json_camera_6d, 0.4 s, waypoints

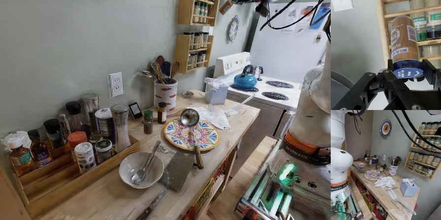R 421 -662 956, -71 -24 66, -70 18 -69, 49. Camera 459, 5 -89 -46
{"arm": {"position": [0.421, -0.662, 0.956], "rotation": [-0.048, 0.954, 0.297, -0.702, 0.180, -0.690], "gripper": 0.049}}

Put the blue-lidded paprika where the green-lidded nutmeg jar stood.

{"arm": {"position": [0.412, -0.681, 0.959], "rotation": [-0.043, 0.948, 0.317, -0.717, 0.191, -0.670], "gripper": 0.009}}
